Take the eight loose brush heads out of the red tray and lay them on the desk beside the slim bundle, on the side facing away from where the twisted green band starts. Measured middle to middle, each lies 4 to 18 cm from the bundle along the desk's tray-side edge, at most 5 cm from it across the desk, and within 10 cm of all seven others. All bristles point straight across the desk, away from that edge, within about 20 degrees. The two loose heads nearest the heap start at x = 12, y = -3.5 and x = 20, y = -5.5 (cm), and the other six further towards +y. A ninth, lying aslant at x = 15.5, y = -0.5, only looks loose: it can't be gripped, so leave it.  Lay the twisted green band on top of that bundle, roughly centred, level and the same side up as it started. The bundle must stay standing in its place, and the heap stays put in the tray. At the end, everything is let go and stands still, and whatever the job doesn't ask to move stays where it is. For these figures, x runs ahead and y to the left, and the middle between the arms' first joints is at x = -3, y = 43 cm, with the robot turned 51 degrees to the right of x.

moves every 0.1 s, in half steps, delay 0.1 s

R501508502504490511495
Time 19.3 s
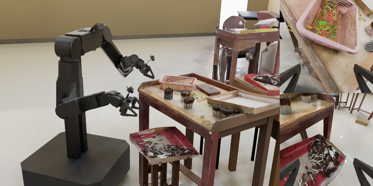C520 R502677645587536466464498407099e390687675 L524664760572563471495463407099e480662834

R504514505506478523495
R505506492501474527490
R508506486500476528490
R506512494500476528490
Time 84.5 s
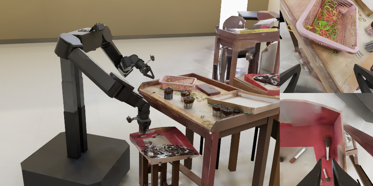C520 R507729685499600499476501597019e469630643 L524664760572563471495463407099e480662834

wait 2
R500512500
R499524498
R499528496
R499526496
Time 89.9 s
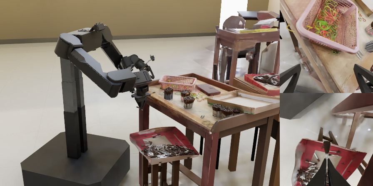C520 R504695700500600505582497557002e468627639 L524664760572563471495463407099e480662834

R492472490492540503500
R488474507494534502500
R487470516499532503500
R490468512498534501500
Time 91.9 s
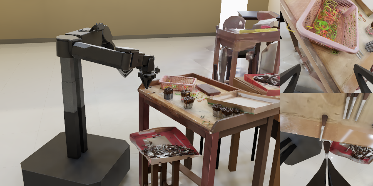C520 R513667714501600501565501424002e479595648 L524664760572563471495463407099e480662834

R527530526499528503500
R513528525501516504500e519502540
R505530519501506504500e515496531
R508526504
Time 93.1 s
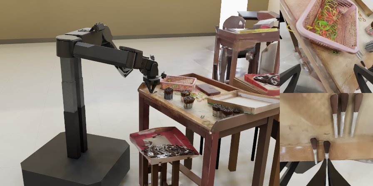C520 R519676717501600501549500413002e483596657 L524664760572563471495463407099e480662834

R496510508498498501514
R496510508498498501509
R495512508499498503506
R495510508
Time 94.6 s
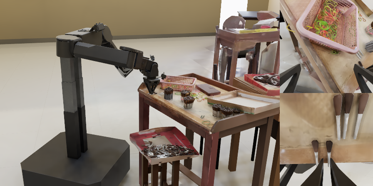C520 R519677718500600500550500413012e484596657 L524664760572563471495463407099e480662834

R482452468502504499500
R478450444501508496500
R479468442501510497500
R472478446502506499507
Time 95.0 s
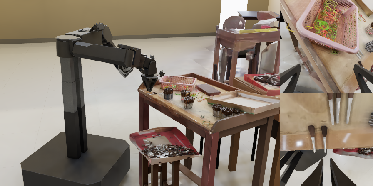C520 R515672712500600500547500412012e481593652 L524664760572563471495463407099e480662834

R465482445502504499507
R461480435501506497505
R465484428499508498500
R462492431499506498500
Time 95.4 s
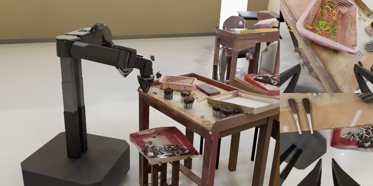C520 R509670702499600501544501410018e475591641 L524664760572563471495463407099e480662834

R461498429499506498500
R466508425499508498500
R475518426499508496500
R477526432499506498500
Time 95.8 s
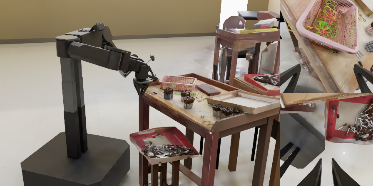C520 R503672689500600500539500408018e466591631 L524664760572563471495463407099e480662834

R481542441501506502500
R486556445501508502500
R495562446498510501500
R504564447498512501500
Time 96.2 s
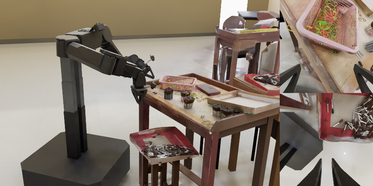C520 R500681680500600501537501407018e461595626 L524664760572563471495463407099e480662834

R512566451500512500500e484550485
R513568455498512501500e486554490
R514568457500514500500
R522564460499512496500
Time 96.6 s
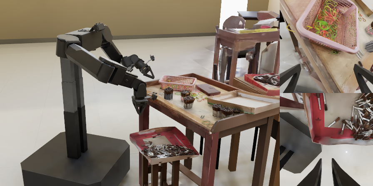C520 R501695673499600501533501405018e460604624 L524664760572563471495463407099e480662834

R524562459499512496500
R520566463498510501500
R521568465498510501500
R524560472497508499500e500546513
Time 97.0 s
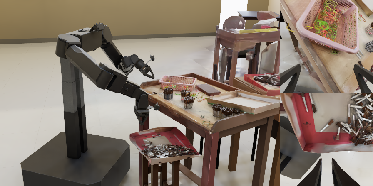C520 R504708667500600501527501404018e459613625 L524664760572563471495463407099e480662834

R520558473497508499500e498546511
R520550478501508497500
R521540482499506498500
R517518488
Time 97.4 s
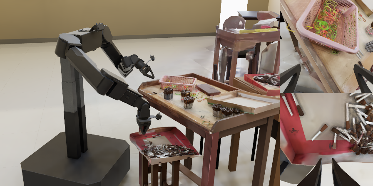C520 R507720663499600501523501403018e460621628 L524664760572563471495463407099e480662834

R516514492
R515516495
R514520493
R512516493
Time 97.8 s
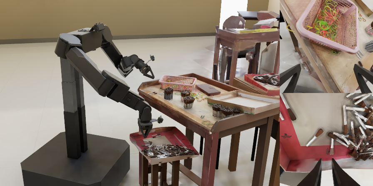C520 R508724661499600500522500403018e461623630 L524664760572563471495463407099e480662834

R513510495
R513508495
R512510498
R509512497
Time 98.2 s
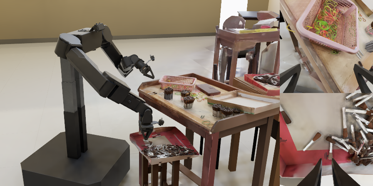C520 R510727661499600500522500402018e462625632 L524664760572563471495463407099e480662834

R509510497
R508504497
R508498499
R506496500
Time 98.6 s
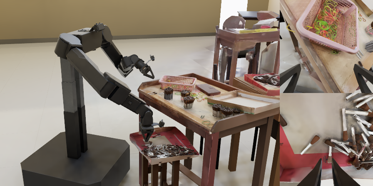C520 R510729660499600500522500402018e462627633 L524664760572563471495463407099e480662834

R506496500
R506496500
R506496500
R504498501
R504498501
hold
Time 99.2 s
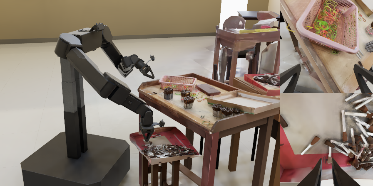C520 R511728660500600500522500402018e462627633 L524664760572563471495463407099e480662834

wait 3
R503512497
R506526494500502500500
R502532495
R499530496
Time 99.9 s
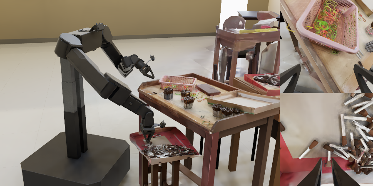C520 R512731660501600500522500402018e463628634 L524664760572563471495463407099e480662834

R499520496
R499514496
R497512499
R496512499
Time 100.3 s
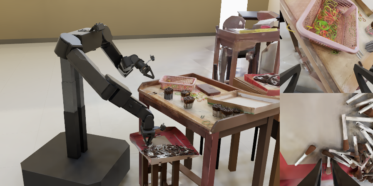C520 R512734659501600500521500402018e463631636 L524664760572563471495463407099e480662834

R496508501500500500495
R497504499500500500495
R498504501500500500492
R497504497498500501494
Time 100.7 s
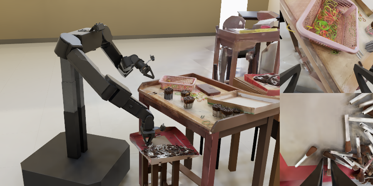C520 R512735660501600501521501402012e464631637 L524664760572563471495463407099e480662834

R495504498498500501495
R494504496500502500495
R496504495
R494504496
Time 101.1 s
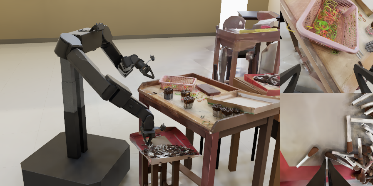C520 R513735661501600501522501402002e464631637 L524664760572563471495463407099e480662834

R495504498
R495486498501500502505
R496468499
R485448493500484500500
R479432484501468497500
R485448482499478498500
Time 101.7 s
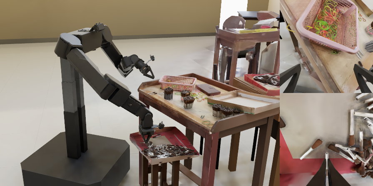C520 R510731661500600501528501404002e462629634 L524664760572563471495463407099e480662834

R492474490499494498500e486486480
R497492503e493500492
R497494510
R497496503
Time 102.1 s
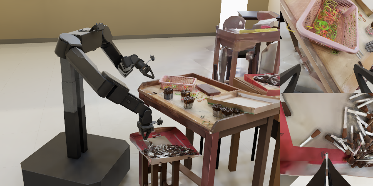C520 R509726659502600500534500406002e460625630 L524664760572563471495463407099e480662834

R499494503
R498496501
R499496498
R501496496
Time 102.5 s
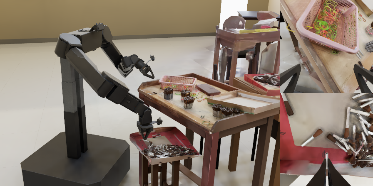C520 R509726659501600501535500406002e460625630 L524664760572563471495463407099e480662834

R502496495
R502498499
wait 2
R499482504500482500500
R498466507500466500500
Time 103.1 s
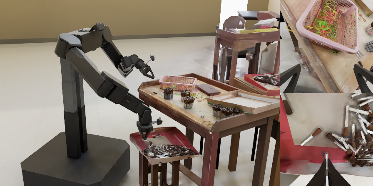C520 R508726659501600501536501407002e460624629 L524664760572563471495463407099e480662834

R500454506497460499500
R499456504497462499500
R492462514498460501500
R490464514498460501500e494480489
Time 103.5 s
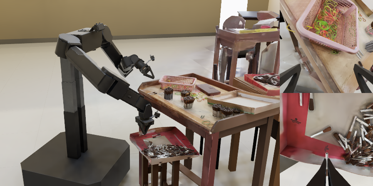C520 R508718662501600502560501420002e461618628 L524664760572563471495463407099e480662834

R491462516498460501500e494482489
R494462519502464499500
R496462523499460498500
R499458522499460496500
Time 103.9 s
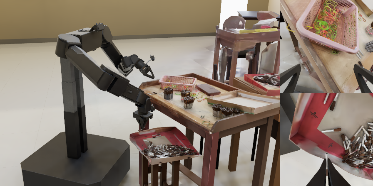C520 R505711666499600501580501441002e460614627 L524664760572563471495463407099e480662834

R494462524499460498500
R493464526500458500500e504484501
R493466526498458501500e504486501
R499464532501462497500
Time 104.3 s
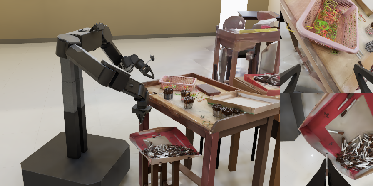C520 R504704670499600501594501467002e461608626 L524664760572563471495463407099e480662834

R496462531501460497500
R501458532501458497500
R500462534499458498500
R496466536497458499500
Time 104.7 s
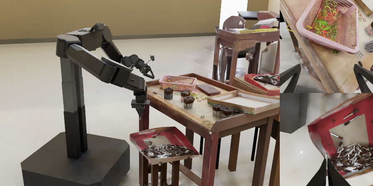C520 R502697674500600501600500493002e462604627 L524664760572563471495463407099e480662834

R493466534500456500500
R495464532500456500500e514482514
R496462531499458498500e513484512
R499462539501460497500
